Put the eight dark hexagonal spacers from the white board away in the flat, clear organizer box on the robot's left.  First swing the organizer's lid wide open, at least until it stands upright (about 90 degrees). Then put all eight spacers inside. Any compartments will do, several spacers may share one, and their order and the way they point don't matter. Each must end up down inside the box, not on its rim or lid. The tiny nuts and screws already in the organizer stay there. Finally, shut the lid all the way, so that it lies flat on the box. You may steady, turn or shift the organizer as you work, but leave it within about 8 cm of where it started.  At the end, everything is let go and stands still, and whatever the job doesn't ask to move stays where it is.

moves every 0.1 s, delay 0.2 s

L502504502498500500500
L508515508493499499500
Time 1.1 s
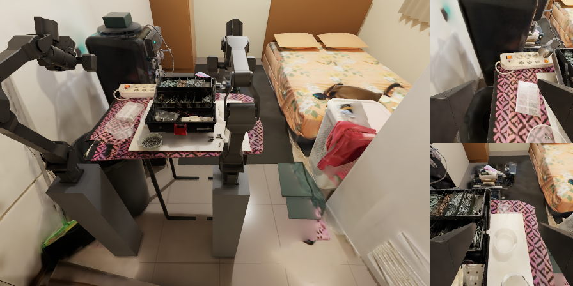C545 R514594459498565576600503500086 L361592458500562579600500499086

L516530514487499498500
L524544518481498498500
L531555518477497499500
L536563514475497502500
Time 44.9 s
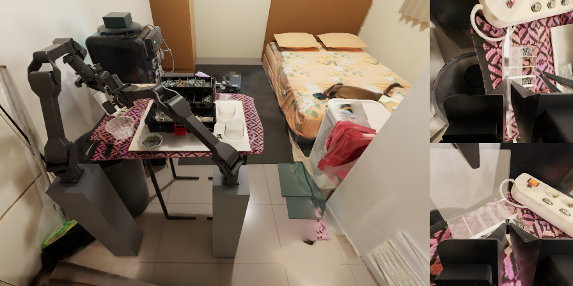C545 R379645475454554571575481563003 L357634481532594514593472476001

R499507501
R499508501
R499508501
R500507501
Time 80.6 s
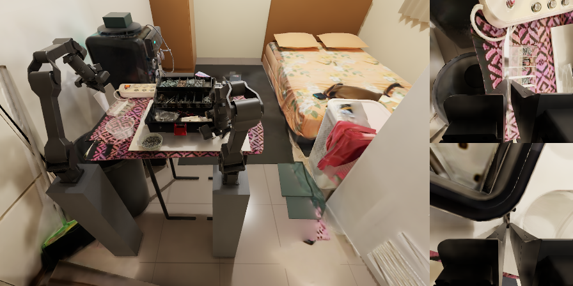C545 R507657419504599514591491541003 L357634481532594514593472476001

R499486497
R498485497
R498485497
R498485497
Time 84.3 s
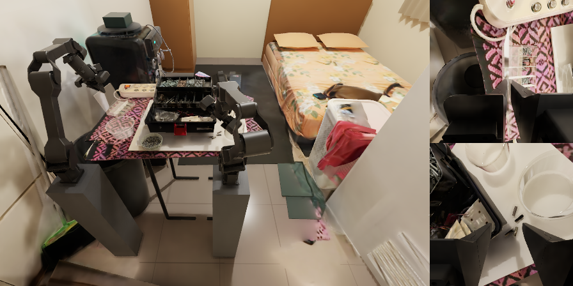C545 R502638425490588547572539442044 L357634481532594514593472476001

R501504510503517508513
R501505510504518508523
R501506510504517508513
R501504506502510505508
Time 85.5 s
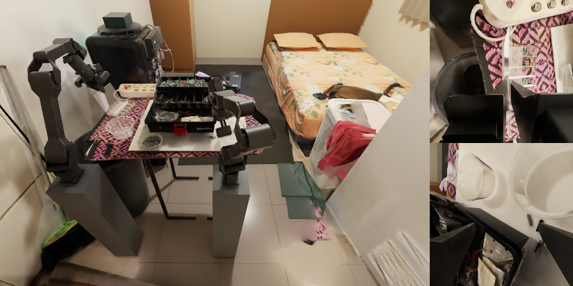C545 R504642435499580559524558422086 L357634481532594514593472476001

R501504503500506502500
R501503503501505503500
R501503503501506503500
R501504503501507503500
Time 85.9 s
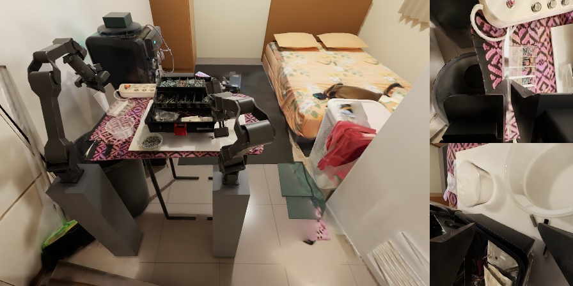C545 R504643436502579561513560421086 L357634481532594514593472476001

R501504502501507504500
R501504502502507504500
R501503503501504502500
R501503503
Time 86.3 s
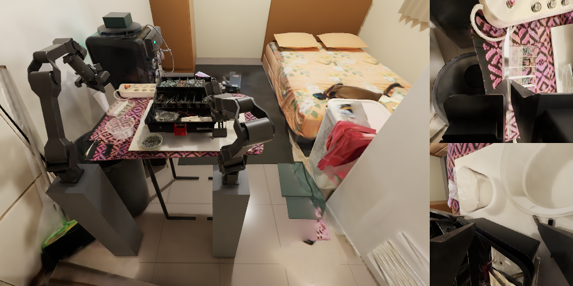C545 R505644437504578562503562422086 L357634481532594514593472476001

R501504503
R500504503
R500504502
R501502502
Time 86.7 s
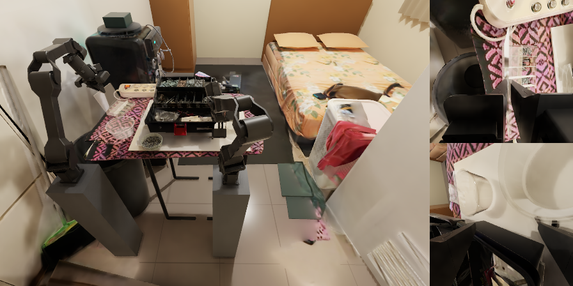C545 R505645439505578563501563422086 L357634481532594514593472476001

hold
hold
hold
hold
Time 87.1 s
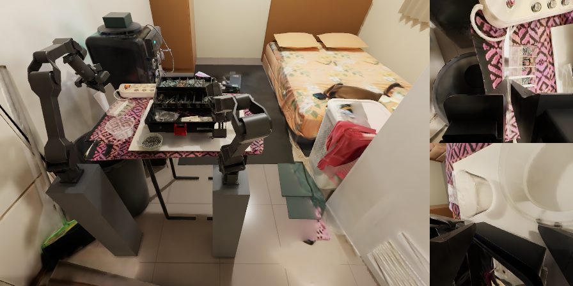C545 R505646440505578563500563422086 L357634481532594514593472476001

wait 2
R500500502501500499500
R499499504503500499500
R500500502
R500500502502500499500
R500499504503499498500
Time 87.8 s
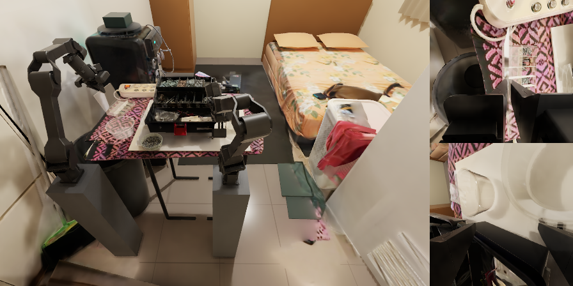C545 R505646440506576564501564423086 L357634481532594514593472476001

R500499503502499498500
R500501502
R500502503
R501502503
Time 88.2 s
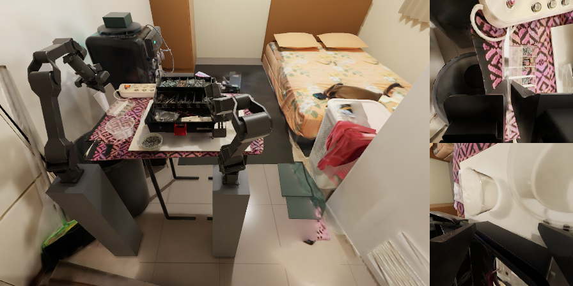C545 R505646441506574566503566425086 L357634481532594514593472476001

R500502502
R500503501
R501504501
R500504500
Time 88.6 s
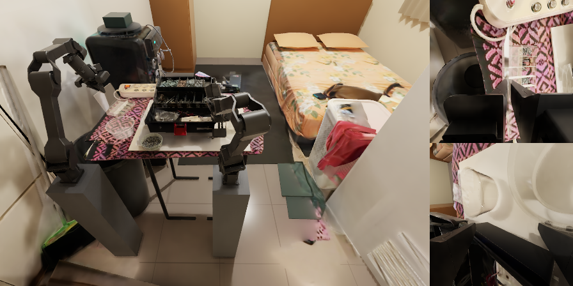C545 R505647442507574566503566425086 L357634481532594514593472476001

R500503500
R500503500
R501503500
hold
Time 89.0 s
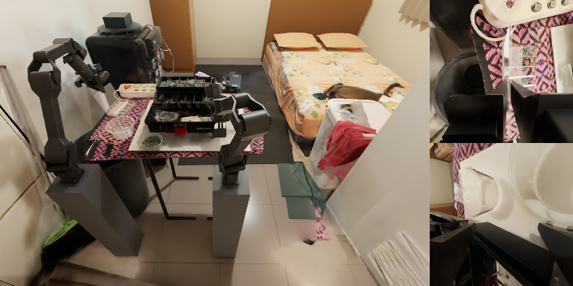C545 R505646442506574567503567426086 L357634481532594514593472476001

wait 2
R500502500
R500503500
R500504500
R500504500
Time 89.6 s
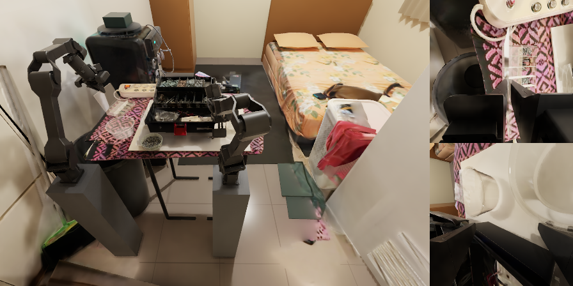C545 R505646442506573568503568426086 L357634481532594514593472476001

R500504500
R500504500
R500504500
R501504500
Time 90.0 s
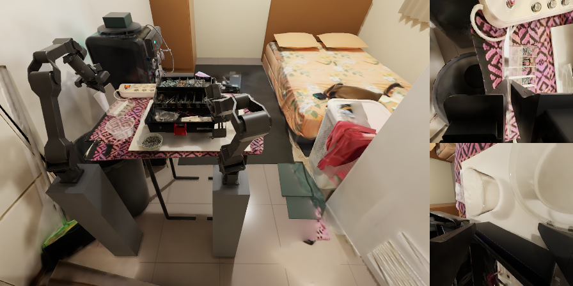C545 R505646443506573568503568427086 L357634481532594514593472476001

R501504500
R500504500
R500503501
R501503500
R500504500
R500504500
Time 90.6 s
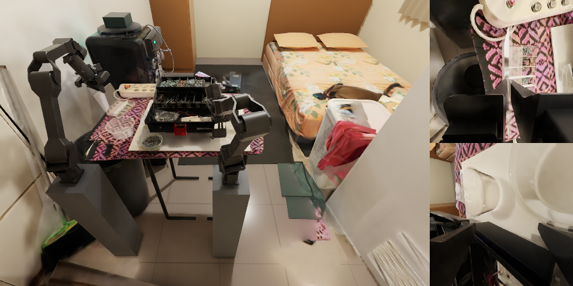C545 R505646443506573568503568427086 L357634481532594514593472476001

R500503500
R501503500
R500503501
R500504500
R500503500
R500504500
R500502500
R500500499
R500501498
R500501497
R501503495
R500503493
R501504491
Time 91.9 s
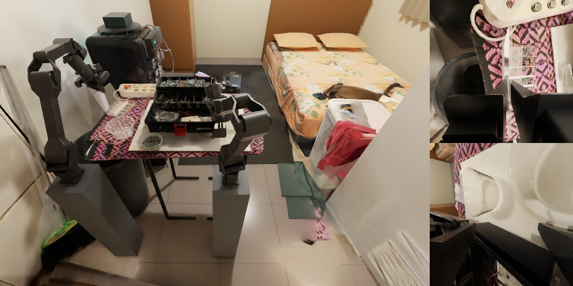C545 R505646442507573568503568427086 L357634481532594514593472476001

R500502490
R500501491
R500501490
R501501490
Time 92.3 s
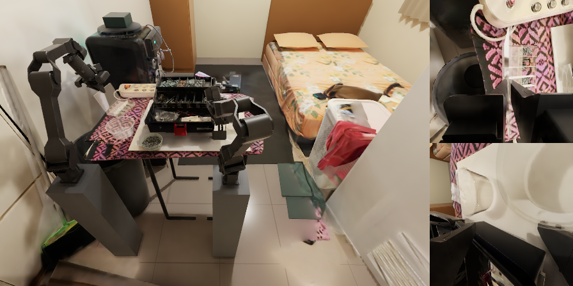C545 R505648439506574567504567425086 L357634481532594514593472476001

R501502489
R501501490
R501501490499500500500
R501502493
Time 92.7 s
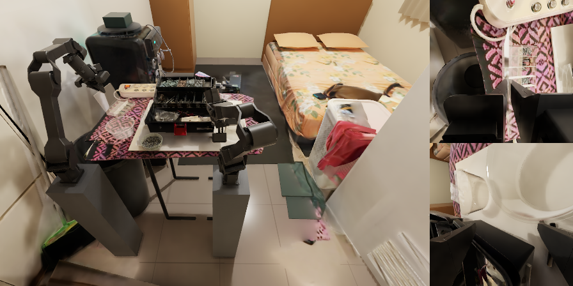C545 R505648435506574567503567426086 L357634481532594514593472476001

R501502494498500500500
R500501494
R501501493
R500501493
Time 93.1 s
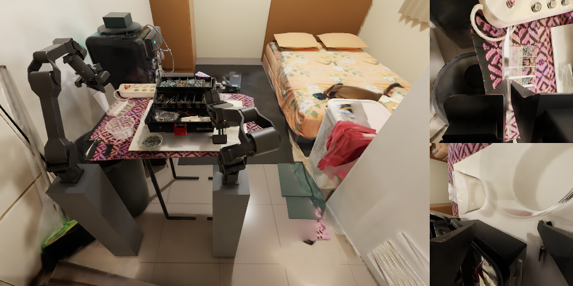C545 R505648433507575566504566425086 L357634481532594514593472476001

R501502494499501500500
R500502495
R501501495498500500500
R501501495
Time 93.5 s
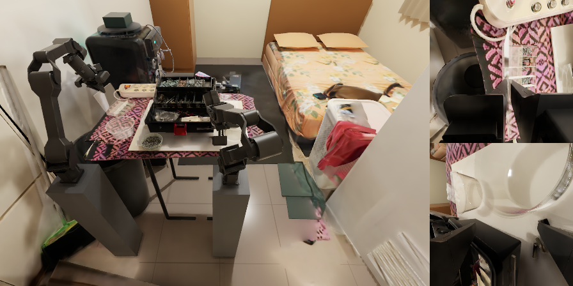C545 R505648431507575565503565424086 L357634481532594514593472476001

R500501495
R501501495
R501502495
R500501495
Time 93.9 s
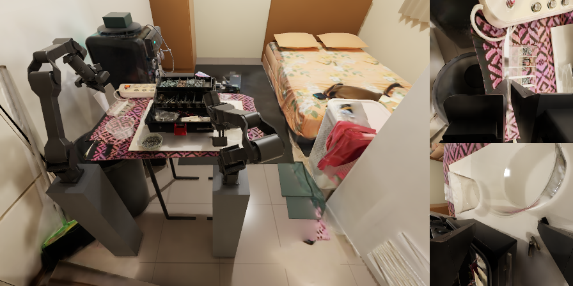C545 R505648429506576564503564423086 L357634481532594514593472476001

R501501495499500500500
R501501495
R500502496
R500502496
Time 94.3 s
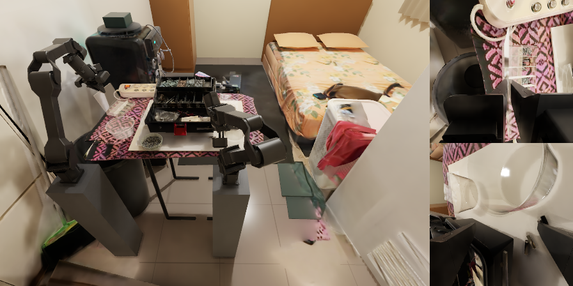C545 R506648427506577564503564423086 L357634481532594514593472476001

R500501498
R500501498
hold
hold
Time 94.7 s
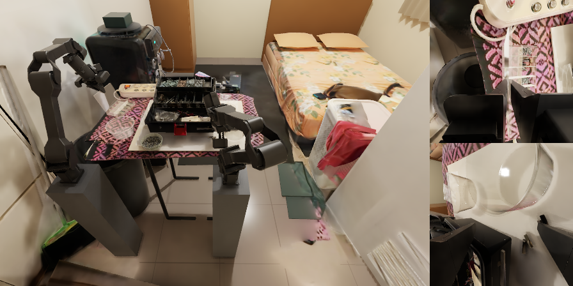C545 R506648426506577564503564423086 L357634481532594514593472476001

hold
R501499500
R501496500
R500494499498500500474
R499493498498500501474
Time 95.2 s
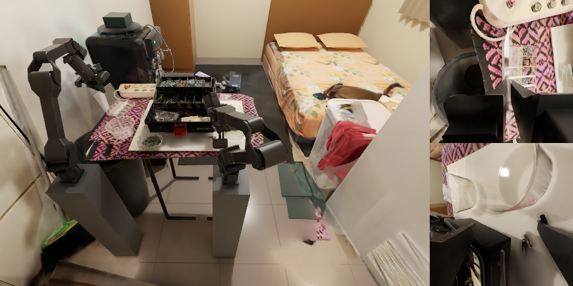C545 R506648426507577563503563423086 L357634481532594514593472476001

R498494497498499502460
R499496496498499502478
R497497495498499503461
R496499494498498503482
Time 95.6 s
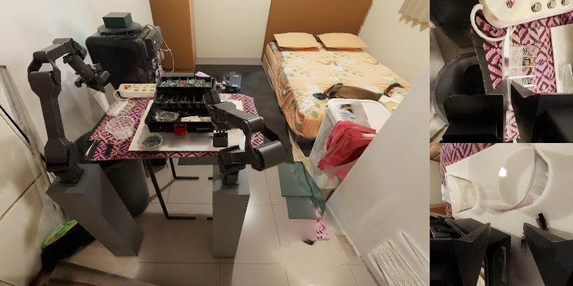C545 R506646425505579561503561421034 L357634481532594514593472476001

R495501494498499503492
R493502494498499503506
R492503496498499502505
R492503498498499502505
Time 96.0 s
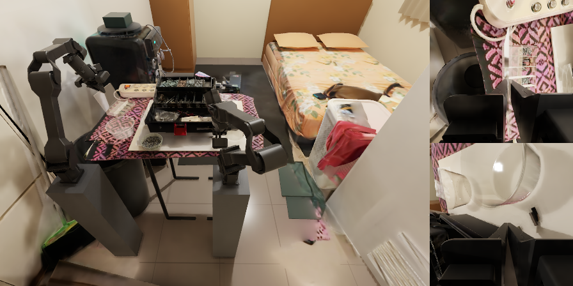C545 R504646422501581558502558419000 L357634481532594514593472476001

R493503499498499502505
R494503500499500502505
R494503501499500501505
R494503501499499501505
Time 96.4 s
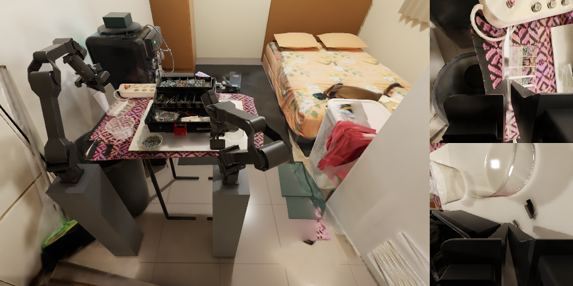C545 R501648421499583555501555417000 L357634481532594514593472476001

R495502501500499501505
R495502502500500501505
R496502501500500500505
R497502501500500500505
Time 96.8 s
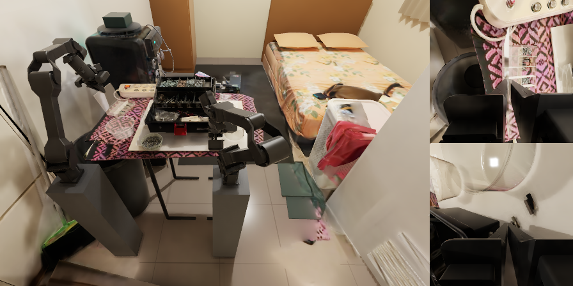C545 R499649421497584554501554416000 L357634481532594514593472476001

R497502502500500500505
R496502502500500501505
R496502502500500501505
R496502502499499501505
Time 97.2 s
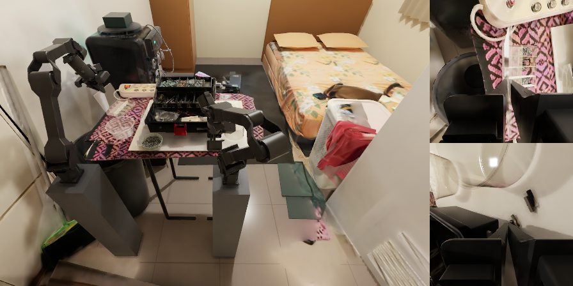C545 R498650422497584554501554416000 L357634481532594514593472476001

R497502502499499501505
R496501502500500501505
R496501502500500500505
R496502502500500500505
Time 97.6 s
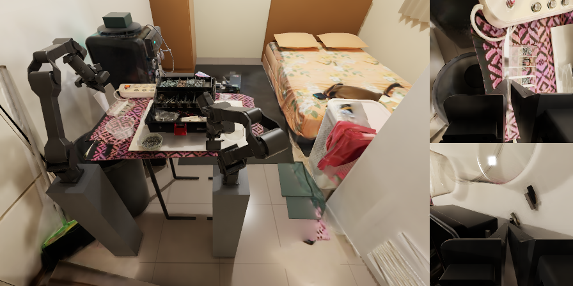C545 R497651422496585553501553415000 L357634481532594514593472476001

R497501502500500500505
R499500501500500500505
R500499501501500500505
R500498502501500500505
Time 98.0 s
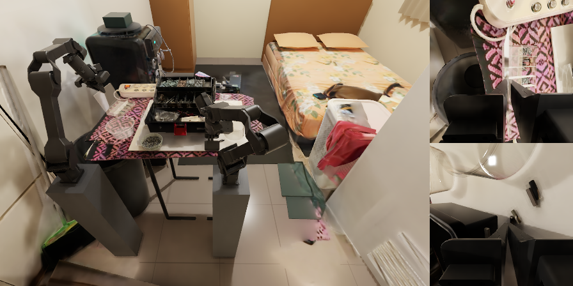C545 R496652422496585553501553415000 L357634481532594514593472476001

R500499501500500500505
R499499501500500500505
R499499500501500501505
R500500500500500500505
R501500500500500500505
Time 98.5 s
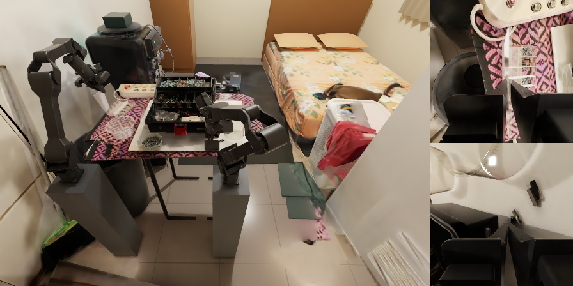C545 R496652423496585553501553415000 L357634481532594514593472476001

R500500500500500500505
R500500500500500500505
R500500500500500500505
R500500500500500500505
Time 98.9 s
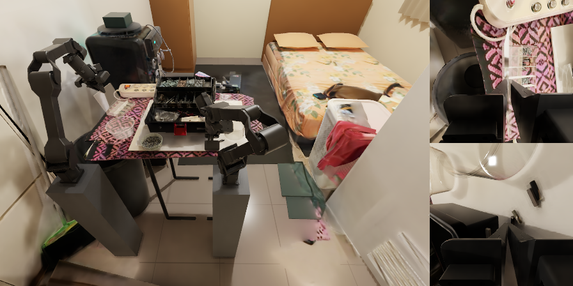C545 R496652423496585553501553415000 L357634481532594514593472476001

R500500500500500500505
R500500500500500500505
R501502503500500500505
R501504505500500500505
R502505506500500500505
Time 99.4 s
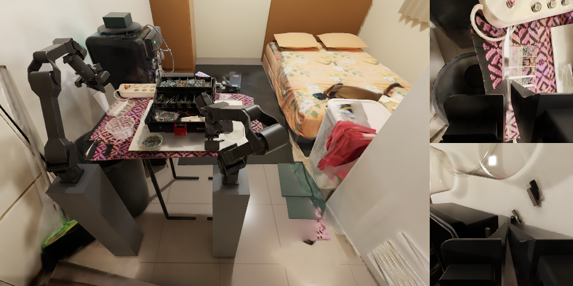C545 R496652423496585553501553415000 L357634481532594514593472476001

R502506505500500500505
R501505504500500500505
R500505504500500500505
R500504502500500500505
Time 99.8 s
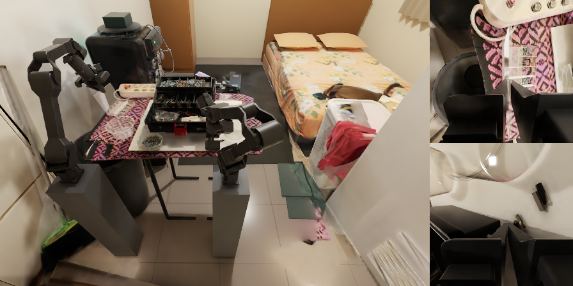C545 R496654425496585553500553415000 L357634481532594514593472476001

R500504500500500500505
R500503498500500500505
R500502498500500500505
R501501496500500500505
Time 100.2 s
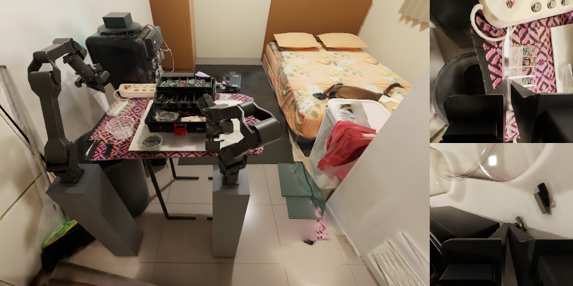C545 R496656425496585553500553415000 L357634481532594514593472476001

R500500494500500500505
R500500493500500500505
R500500492500500500505
R501501490499500500505
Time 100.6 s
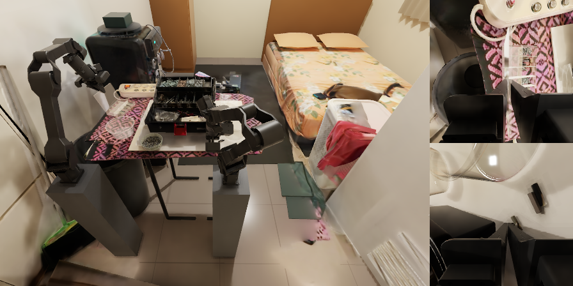C545 R496656424496584553501553415000 L357634481532594514593472476001

R500501490499500500505
R500500490500500500505
R501500490500500500505
R500500492500500500505
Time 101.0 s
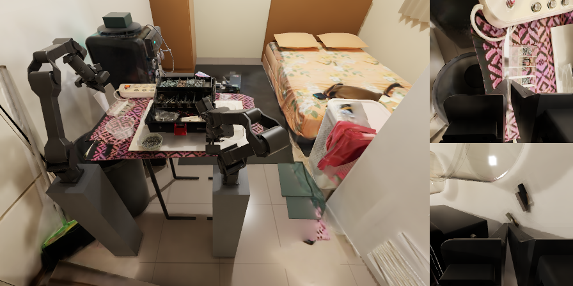C545 R496656420496585553501553415000 L357634481532594514593472476001

R500501493500500500505
R500500495500500500505
R501498497500500500505
R501494499499500500505
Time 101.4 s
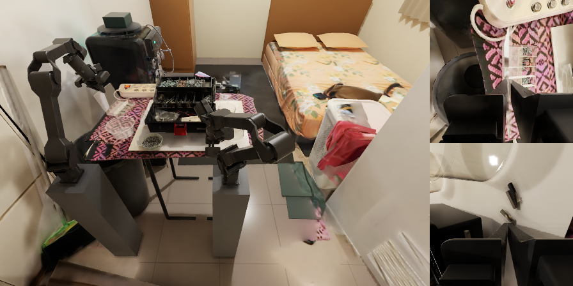C545 R496656417496585553501553415000 L357634481532594514593472476001

R500491500499498499505
R501489500496495499517
R504490499493492498517
R507491499490489497508
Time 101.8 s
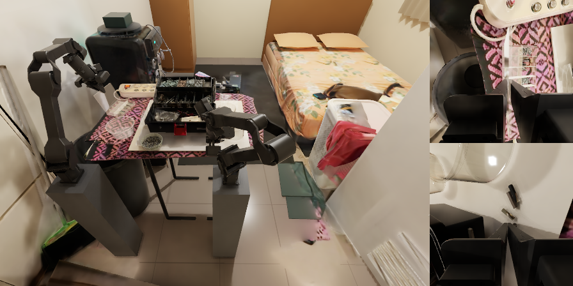C545 R497653417496585552503552415005 L357634481532594514593472476001

R508494499489487496500
R509496500491489496500
R507498499492491497500
R506499499493493497500
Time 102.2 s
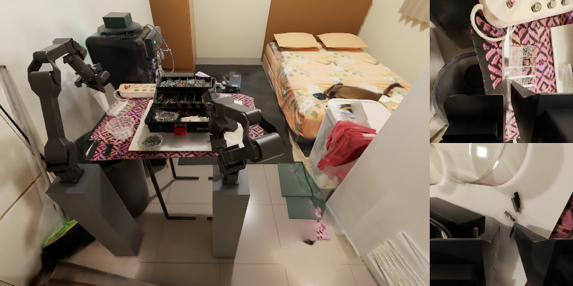C545 R499650416492592539518540410018 L357634481532594514593472476001

R505499500494493498500
R503499500497496499500
R503500500497496499500
R504500500496495498500
